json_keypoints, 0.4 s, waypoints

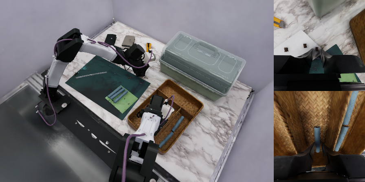R 198 -255 22, 31 -9 -95, -9 -99 6, 25. L 461 7 31, 59 -36 -72, -52 -85 0, 26. Camera -58 -349 831, 41 32 -85, 62 -79 0
{"right": {"points": [160.7, -244.2, 135.6, 200.3, -232.1, 20.7, 196.0, -277.1, 23.4]}, "left": {"points": [390.1, 50.5, 118.0, 448.7, -12.8, 31.4, 472.7, 26.3, 31.2]}}

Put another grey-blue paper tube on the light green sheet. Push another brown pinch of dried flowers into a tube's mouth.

{"right": {"points": [162.4, -243.1, 135.2, 202.4, -232.9, 20.2, 198.0, -278.2, 23.7]}, "left": {"points": [388.7, 51.7, 113.0, 447.3, -11.2, 26.2, 471.2, 28.0, 26.1]}}
